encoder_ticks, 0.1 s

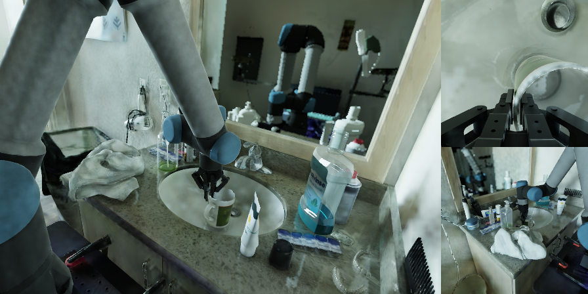R joints -195 -63 122 -148 -95 -31, 504 -22 -41, -4 -8 -100, 26 -96 6, 6. Camera -44 -365 406, 80 47 -38, 54 -84 10
-175,1336,3434,364,970,1700,6

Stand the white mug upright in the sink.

-175,1341,3434,360,969,1700,0
